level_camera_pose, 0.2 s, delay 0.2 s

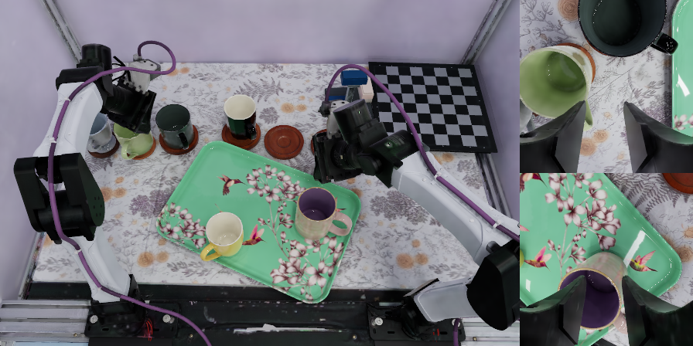R 123 776 459, -36 79 50, 92 20 35, 37. L -306 794 611, 29 85 44, 83 0 -55, 35. Camera 948, -2 86 51, 100 2 0
R531694365464579550592520535037 L423699403529585544583500445035

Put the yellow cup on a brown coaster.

R518693359472578556594512531036 L429697393518589541592499462036
